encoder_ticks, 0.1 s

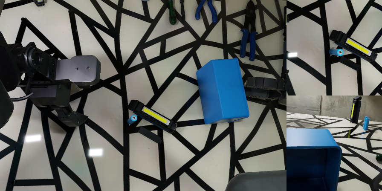R joints -25 -88 57 -98 -121 39 36, 353 -259 125, 25 88 -41, 2 -43 -90, 108. L joints -118 83 -126 -138 36 38 -53, 297 192 171, -3 -42 -90, -100 9 0, 70. Camera 150 204 853, 23 -22 -95, -5 -97 22
1763,1050,2695,929,673,2491,2457,108,700,2994,612,481,2462,2476,1443,70

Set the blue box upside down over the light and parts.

1750,1002,2681,830,642,2459,2318,108,700,2994,612,481,2462,2476,1443,70
